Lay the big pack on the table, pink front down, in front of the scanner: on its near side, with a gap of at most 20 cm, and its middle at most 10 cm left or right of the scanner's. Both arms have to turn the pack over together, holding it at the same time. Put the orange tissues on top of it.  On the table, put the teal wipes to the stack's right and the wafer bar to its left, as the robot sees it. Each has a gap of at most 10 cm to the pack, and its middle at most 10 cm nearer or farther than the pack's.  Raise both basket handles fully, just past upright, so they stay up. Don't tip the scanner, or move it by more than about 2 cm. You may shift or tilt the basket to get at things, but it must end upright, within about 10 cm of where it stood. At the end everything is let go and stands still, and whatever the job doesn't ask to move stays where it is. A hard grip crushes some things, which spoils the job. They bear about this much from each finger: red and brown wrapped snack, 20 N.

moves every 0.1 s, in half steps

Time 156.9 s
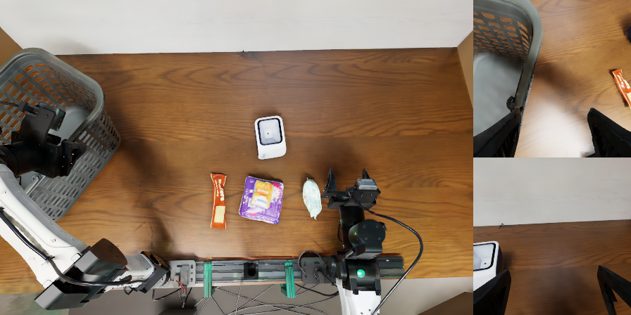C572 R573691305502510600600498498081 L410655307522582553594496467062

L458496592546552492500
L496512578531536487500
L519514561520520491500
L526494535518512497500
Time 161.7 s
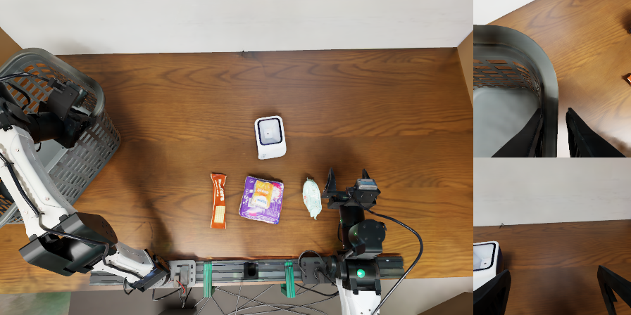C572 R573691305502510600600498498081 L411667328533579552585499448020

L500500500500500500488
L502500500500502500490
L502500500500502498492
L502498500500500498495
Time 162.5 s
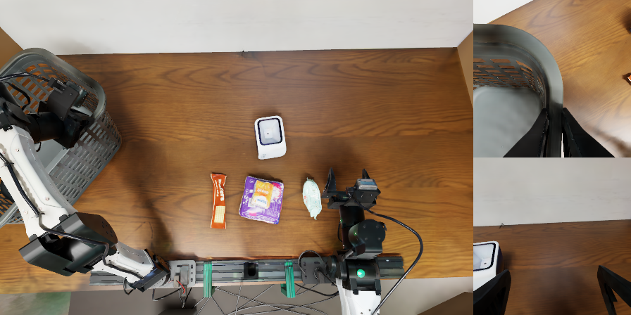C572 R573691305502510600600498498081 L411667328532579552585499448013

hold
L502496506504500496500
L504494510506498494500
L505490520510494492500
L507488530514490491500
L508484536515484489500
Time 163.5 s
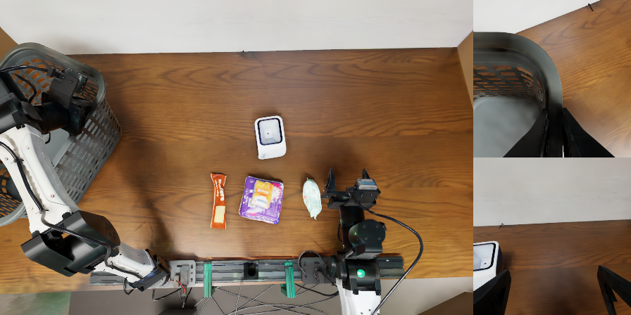C572 R573691305502510600600498498081 L411667338530572563591499458013

L514484545502478496500
L510484546502478496500
L506484548502478498500
L502484546502478498500
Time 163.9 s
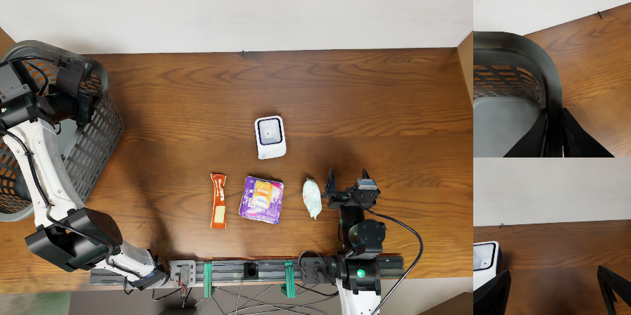C572 R573691305502510600600498498081 L413667345525572565594498466013

L500484546502480498500
L496484542502482500500
L494484536504484502500
L493482526504488502500
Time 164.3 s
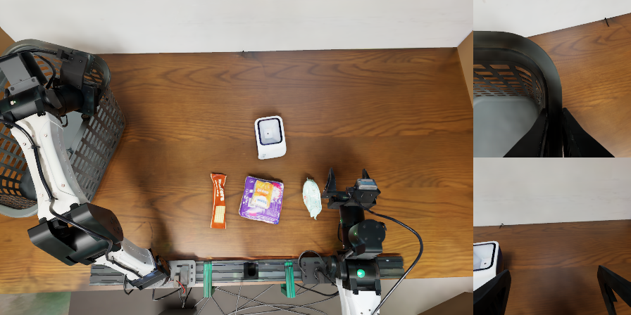C572 R573691305502510600600498498081 L414667349522572566596496472013

L493484520504492504500
L491484516504494504500
L491484514504494504500
L491482514504494504500
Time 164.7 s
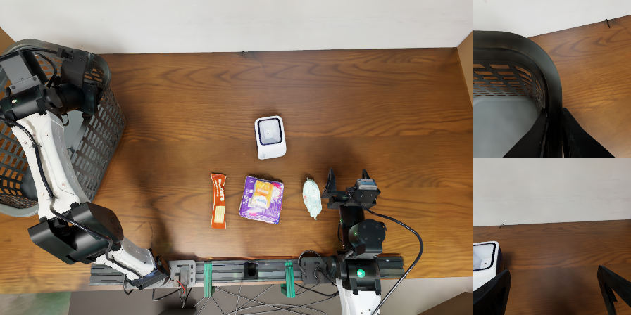C572 R573691305502510600600498498081 L414667350521572566596496474013

L491482514504494504500
L492484510504496504500
L494484506504498504500
L494484502506498504500
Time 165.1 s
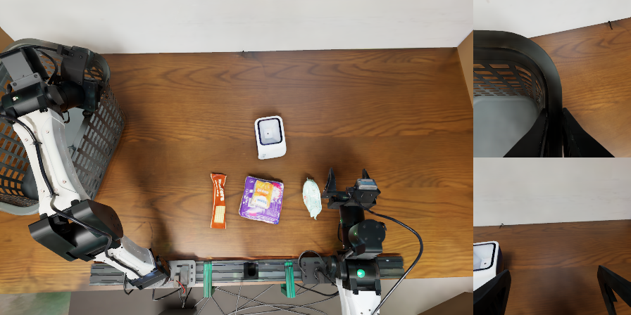C572 R573691305502510600600498498081 L414667352520573566597496475013

L494484500506498504500
L496486500504500504500
L498486498
L498488498
L498488498
L498488498
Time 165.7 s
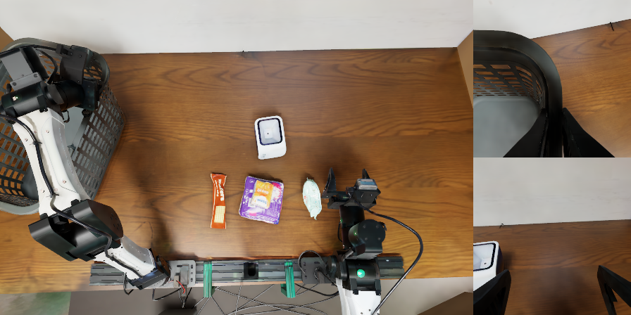C572 R573691305502510600600498498081 L413667352519572566597496476013

L498488498
L500490498
L500492498
L500492498
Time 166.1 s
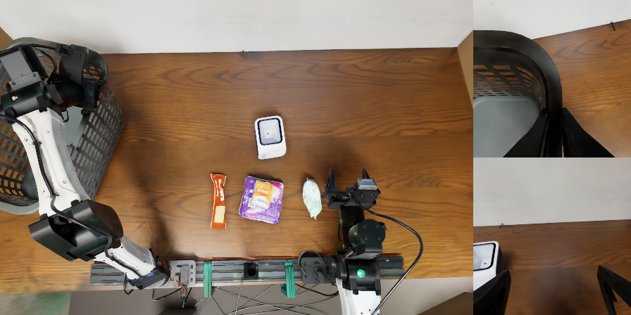C572 R573691305502510600600498498081 L413666352518572567597497476013

L502494498
L502494498
L502496498
L502496498
L504496498
L504496498
L504496498
L504496498
L504496498
L502496498
L504496498
L504490498510500498500
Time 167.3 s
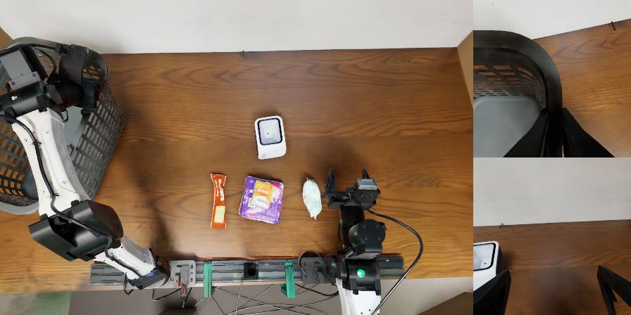C572 R573691305502510600600498498081 L413665352518572567597499476013

L504486496516500497500
L504482492526500491500
L505484488531502485500
L507488484535502480500
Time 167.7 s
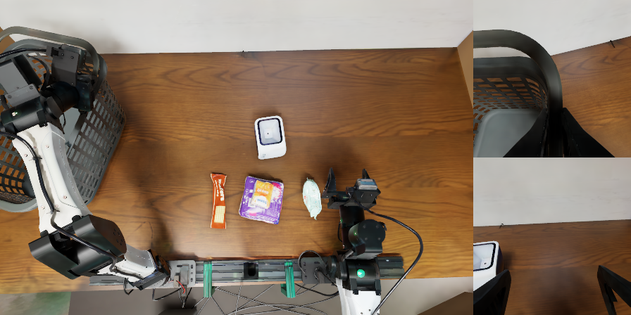C572 R573691305502510600600498498081 L412659352517558580597505476013

L509492482537504476500
L511496480537504474500
L513498479535506474500
L513498477535508474500
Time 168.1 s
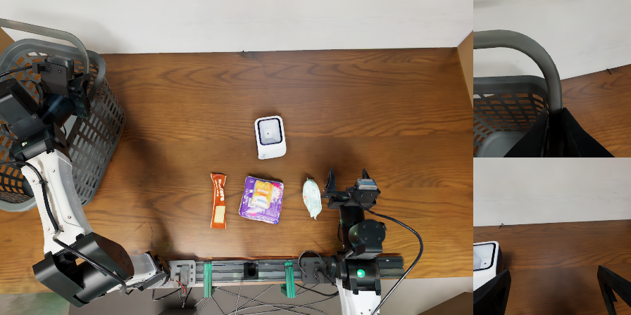C572 R573691305502510600600498498081 L410653350519533593597506478013

L513498475537508474500
L513500475535508474500
L511504472531508473500
L507508476523508475500
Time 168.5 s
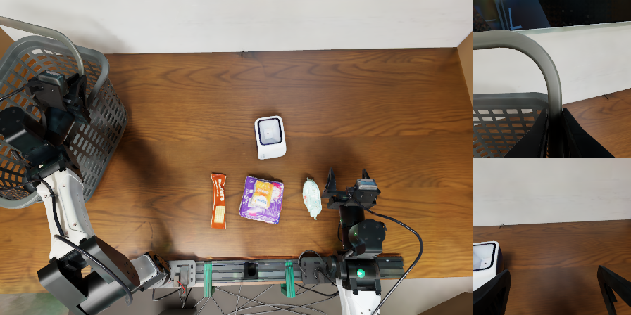C572 R573691305502510600600498498081 L411649346523506597597505477013

L505512480515506477500
L505516488505504482500
L504520494499502484500
L502522496497502486500
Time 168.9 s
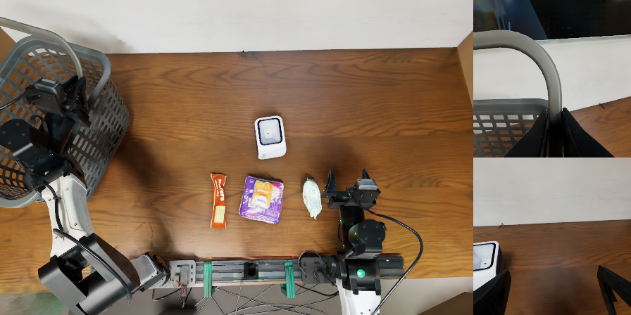C572 R573691305502510600600498498081 L411648344525499597597504475013

L500522498495500488500
L498522500495500488500
L498522500494498490500
L498522500494498490500
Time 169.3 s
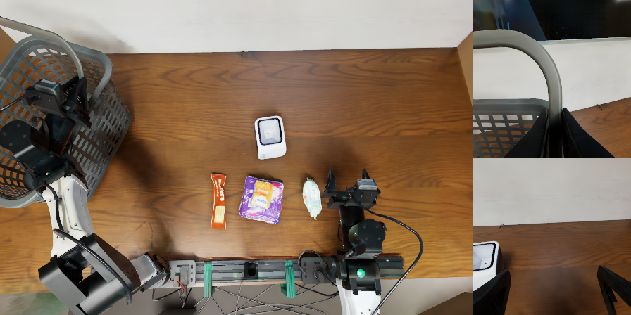C572 R573691305502510600600498498081 L412648344526498597597502474013

L496522502494498492500
L494520504494498494500
L494518504494498494500
L494518504494498494500
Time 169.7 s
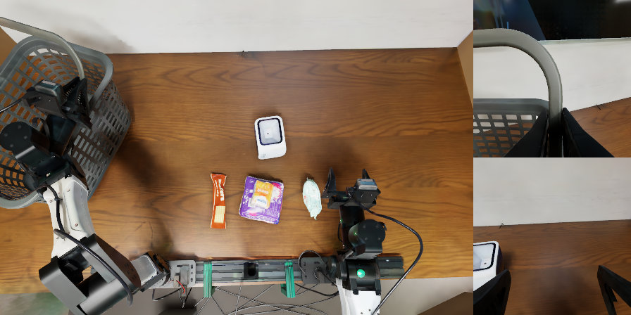C572 R573691305502510600600498498081 L412648344526497597597501474013

L494518504494498494500
L494518504496498496500
L494516504496496496500
L494516504496498496500
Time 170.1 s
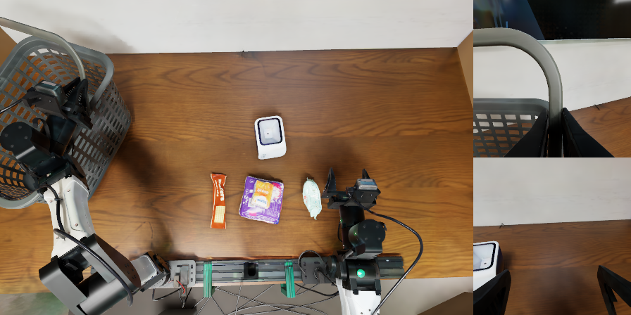C572 R573691305502510600600498498081 L413648343527497596596501473013

L492514504496498496500
L494514504496498496500
L494514504
L494514504
L494514504
L494514504
L494512504
L494512504
L494512504
L494510504
L492508504
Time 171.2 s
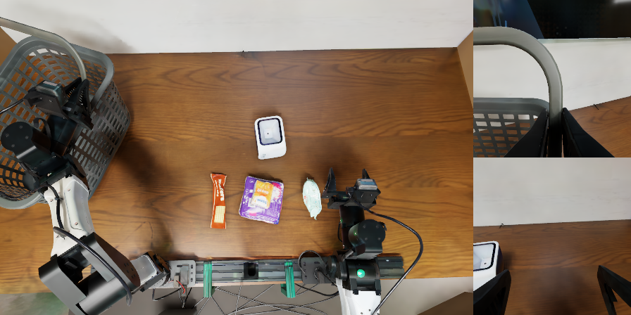C572 R573691305502510600600498498081 L413649344527498596596500473013

L492506502
L494504502
L494502500
L494500500
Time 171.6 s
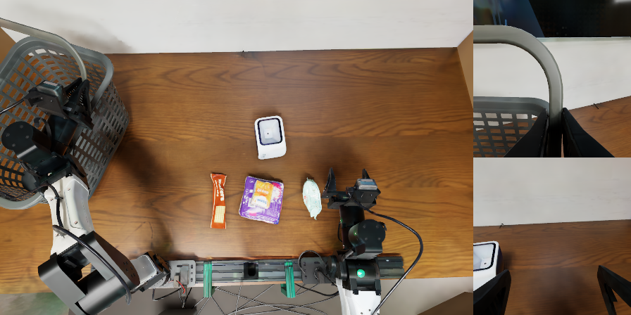C572 R573691305502510600600498498081 L413650344527498596596499473013

L494498500
L496498500
L496496498
L496496498
L496496498
L496496498
L498496498
L498496498
L498496498500498502533
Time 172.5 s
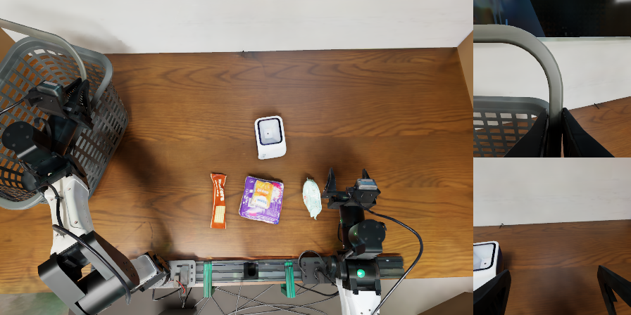C572 R573691305502510600600498498081 L412651344526499597597497474020

L498496498500498502533
L502486498506500508518
L522476499509510512500
L522476499509510512500
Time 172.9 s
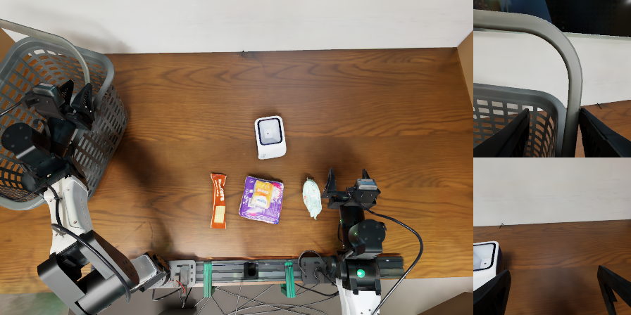C572 R573691305502510600600498498081 L409653344521501598597493479045

L522478499507510512500
L520484501499510512500
L516484501491508512500
L516478503481508515500
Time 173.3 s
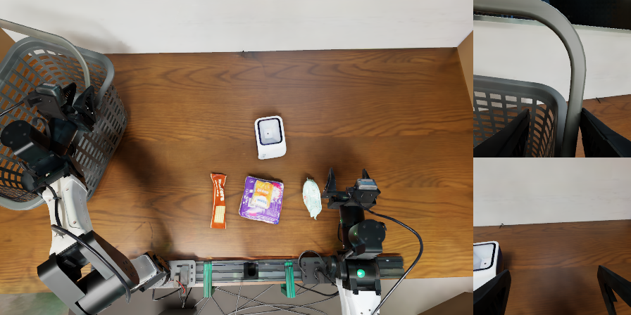C572 R573691305502510600600498498081 L409657344522509597597490479045

L516462505479510523500
L518452505477510529500
L518450509476512535500
L513460513472512537500
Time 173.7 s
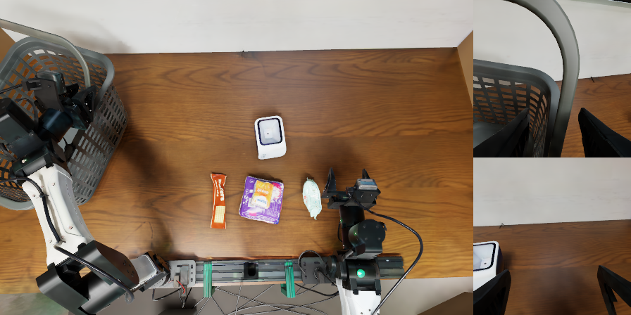C572 R573691305502510600600498498081 L411654343525533591597488477045

L505474518468512535500
L501486522465510532500
L499488522465510532500
L499486520467510531500
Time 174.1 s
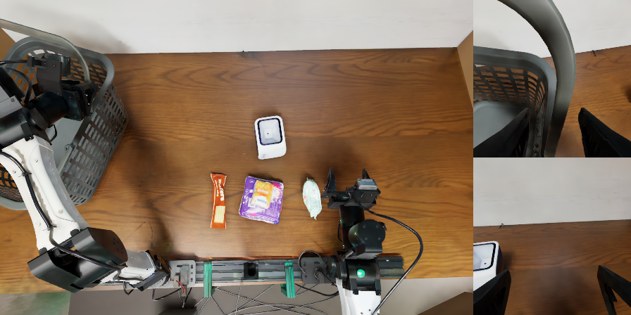C572 R573691305502510600600498498081 L413654344526558577596490475045

L497488520471510529500
L497490518477508525500
L497492516483506521500
L499492512491506516500
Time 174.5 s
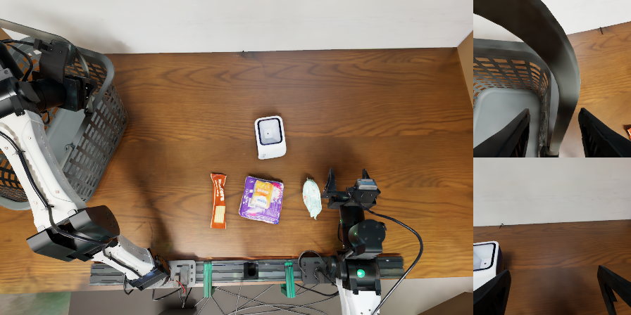C572 R573691305502510600600498498081 L412654345521572566596496474045

L502492510500504510500
L506494508502504504500
L510494506
L512492509502506500500
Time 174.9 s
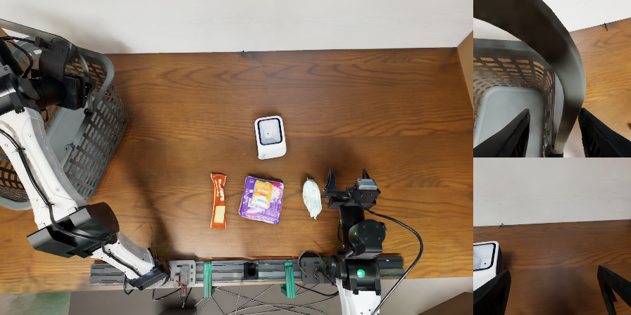C572 R573691305502510600600498498081 L411654346519573566596498474045

L510492506
L508496504
L506500502
L506500500
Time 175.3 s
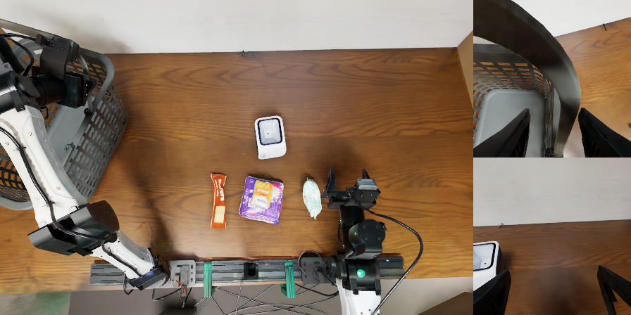C572 R573691305502510600600498498081 L412653346519573566596499472045

L504500500
hold
hold
hold
hold
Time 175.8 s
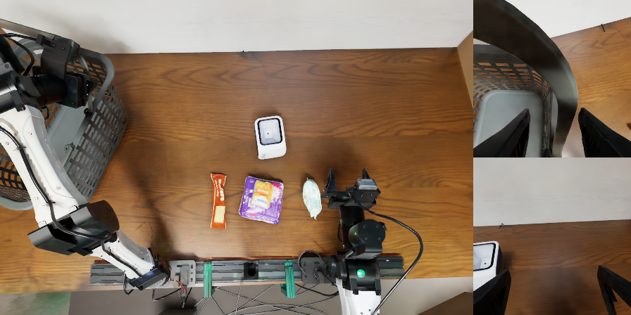C572 R573691305502510600600498498081 L412653347521573566596498472045

hold
hold
L500500500500500500460
L498500500500500500460
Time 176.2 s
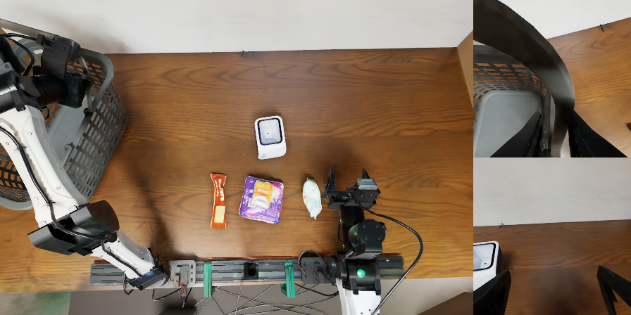C572 R573691305502510600600498498081 L413653347521572566596498471018

L498500500500498502477
L492500500500496502487
L494502498500496500487
L494500498500496500487
L498502494504498498490
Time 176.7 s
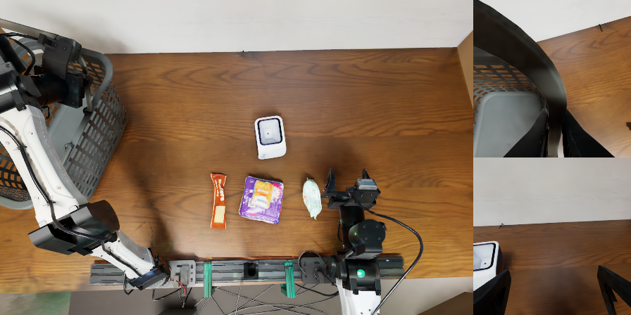C572 R573691305502510600600498498081 L413653347522572566595499470013

L504500492510500496490
L509496482522502493490
L511490474531504487490
L510488466537506484490
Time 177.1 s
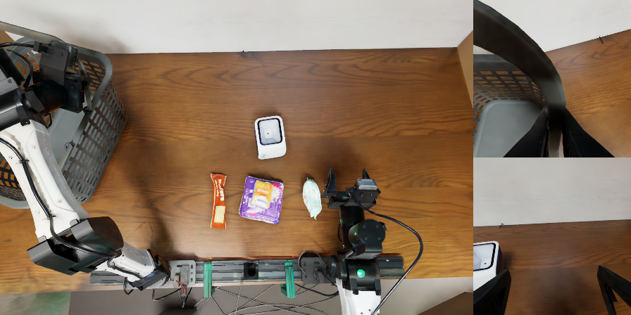C572 R573691305502510600600498498081 L412652346522562576596501471013

L508486462539506482490
L506486460541508480490
L506486458543508480490
L504486456543508478490
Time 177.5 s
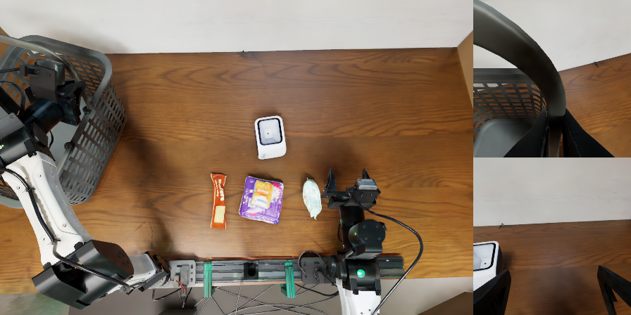C572 R573691305502510600600498498081 L411650342526542587596501471013

L506488454543508478490
L508490456537508480490
L510492458529506483490
L512494462523506485490
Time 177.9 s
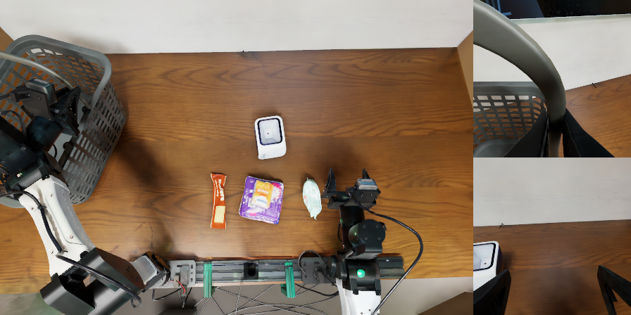C572 R573691305502510600600498498081 L409648338528516595596501471013

L512494466519506485490
L511494468517506487490
L511494472517506487490
L513492477515506487490
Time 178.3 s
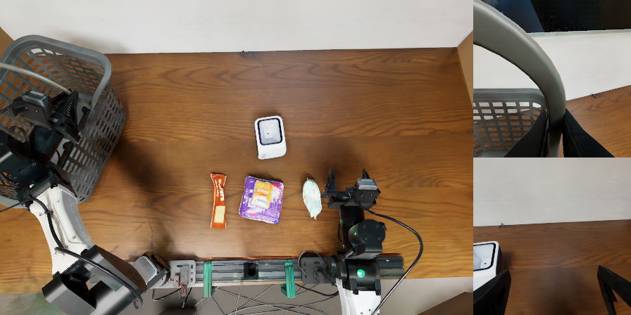C572 R573691305502510600600498498081 L409648335529503596596501471013

L515492481515506487490
L515492485509506488490
L513492487502506490490
L510492490500504494490
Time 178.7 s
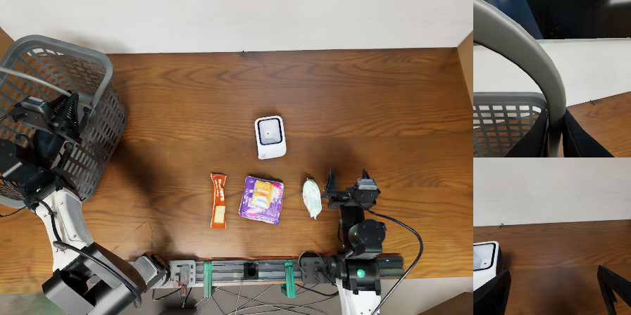C572 R573691305502510600600498498081 L409648334529498596596500471013

L510494490500504496490
L510494490500504496490
L510494490500504496490
L510494490500504496490
L510494492
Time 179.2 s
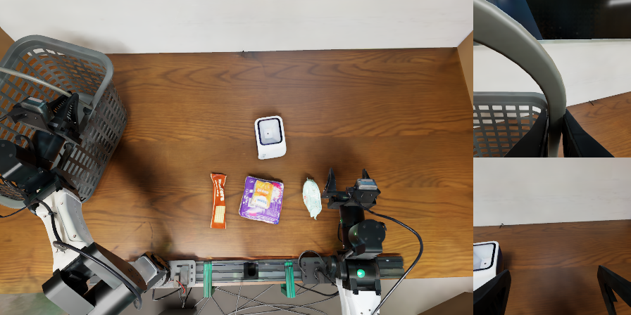C572 R573691305502510600600498498081 L409648334530497595595499470013

L508494492
L506494494
L504496496
hold
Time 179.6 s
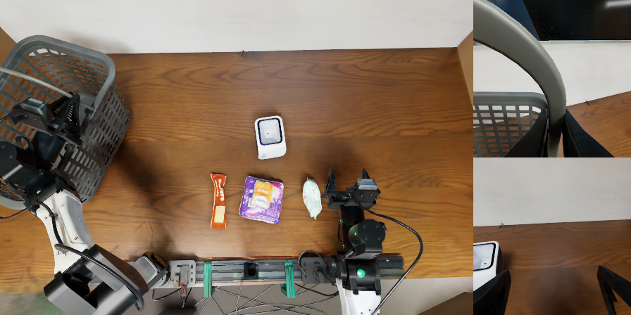C572 R573691305502510600600498498081 L410647333532497595595498468013

hold
hold
hold
L498500502500498500532
L498500502500498500532
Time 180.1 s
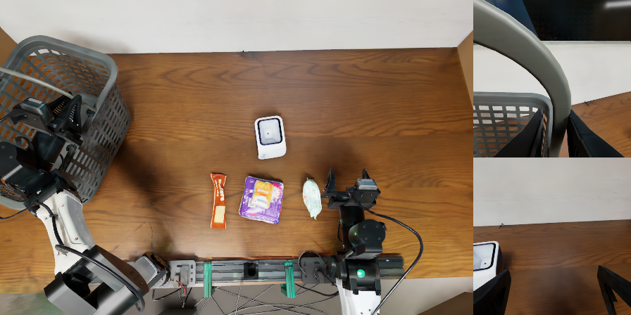C572 R573691305502510600600498498081 L411646333532497595595497468032

L496502502500498502523
L492508506
L492510506
L494510506
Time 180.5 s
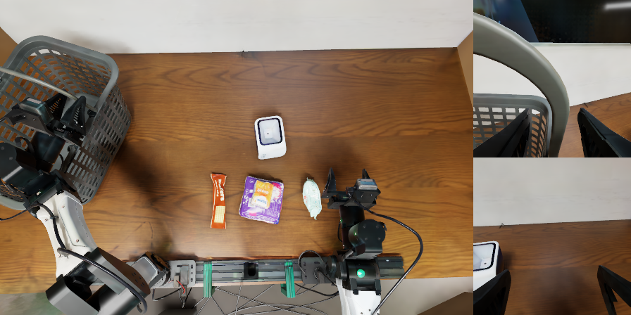C572 R573691305502510600600498498081 L411646332532496595595497468044

L487510485
L480510465500500502500
L471512435
L478510413
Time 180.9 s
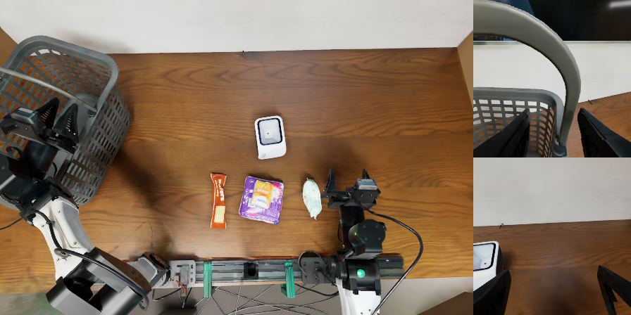C572 R573691305502510600600498498081 L406647326529496596596498471044

L477504385496500496500
L474502365492498490500
L466502362487488475500
L466508370484482459500
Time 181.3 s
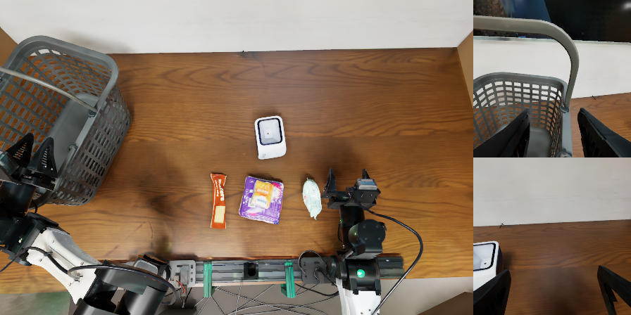C572 R573691305502510600600498498081 L396647305518498598598491482044

L467506390484476445500
L464502404487470437500
L461496424489464435500
L455476434490460446500
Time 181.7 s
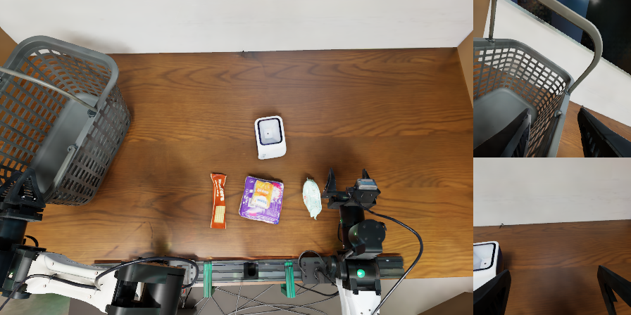C572 R573691305502510600600498498081 L389651289498504600585447504044

L450464444486456453500
L440466445482454457500
L428474447474454461500
L416486446466454458500
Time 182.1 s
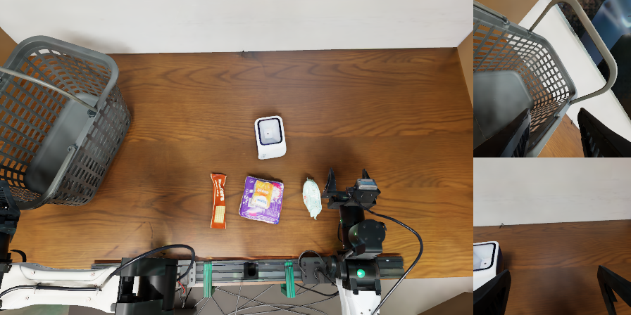C572 R573691305502510600600498498081 L382648280479520596555421528044

L408498448452460460500
L404504448442468463500
L398522457429480475500
L396542463421490482500
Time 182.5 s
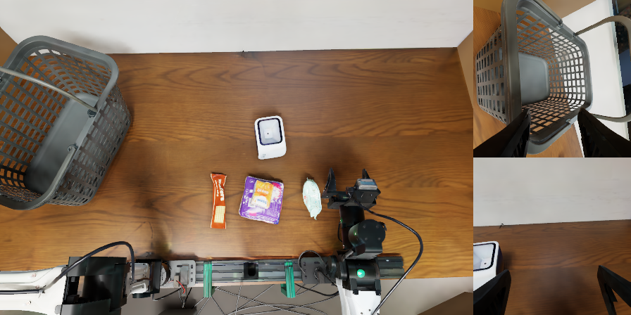C572 R573691305502510600600498498081 L368648273477553582524422557044

L408570494428500491500
L421590522438506497500
L451584532460504498500
L465564532478500503500
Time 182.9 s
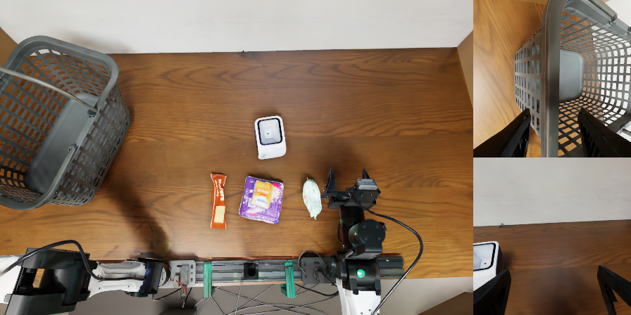C572 R573691305502510600600498498081 L357661277482574564525440576044

L483536517490496502500
L500524508494494496500
L502508504
L502504504
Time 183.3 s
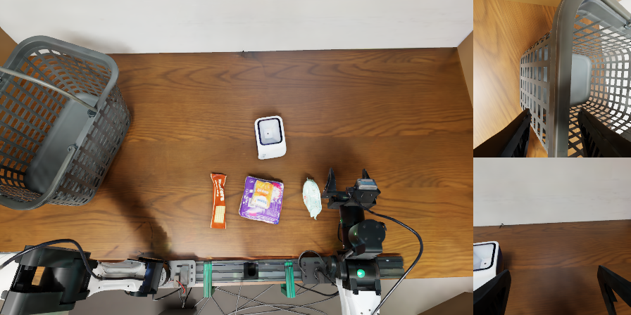C572 R573691305502510600600498498081 L355665278481577561523443579044

L504500506
L506500506
L506496506
L504496504
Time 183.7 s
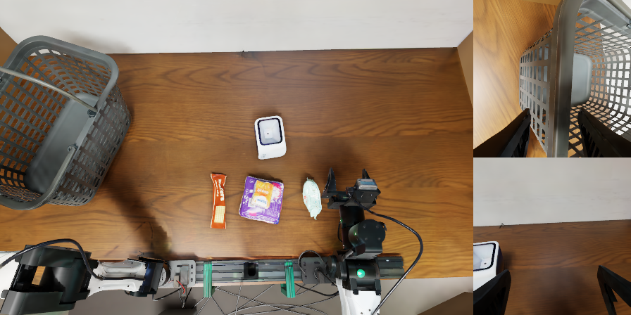C572 R573691305502510600600498498081 L356666279481577561523443579044

L502494502
L502496500
hold
hold
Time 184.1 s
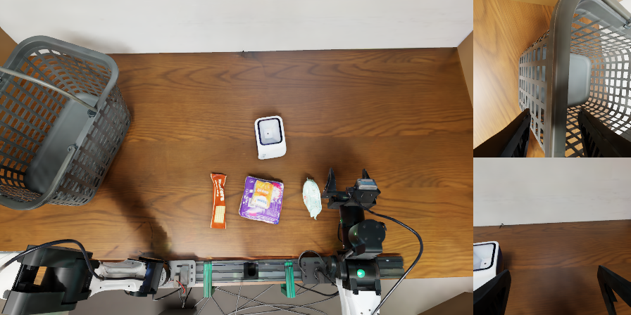C572 R573691305502510600600498498081 L356665279480577561523443579044

hold
L504502508500502500500
L509504516
L515506525500504500500
L517504527
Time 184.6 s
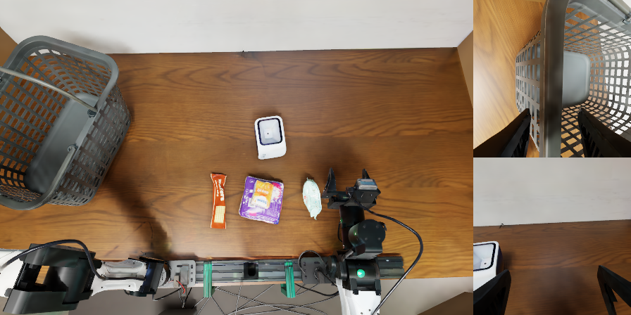C572 R573691305502510600600498498081 L357666282481576562525443578044

L515496525500502498500
L515490523
L509480516
L507466514
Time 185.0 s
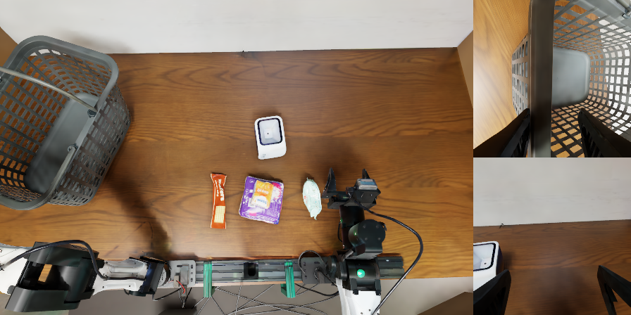C572 R573691305502510600600498498081 L359666284482578560524444579044

L507450516508502498500
L503440520512502501500
L501434524518504497500
L501430526522504493500
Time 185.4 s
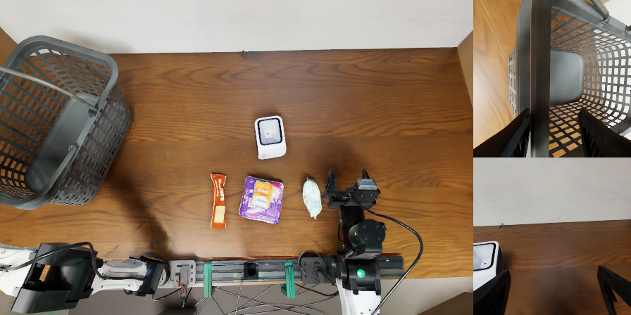C572 R573691305502510600600498498081 L360656285480576561524443579044

L502428536526502493500
L504424544528500495500
L510424550526496497500
L513430557524496497500
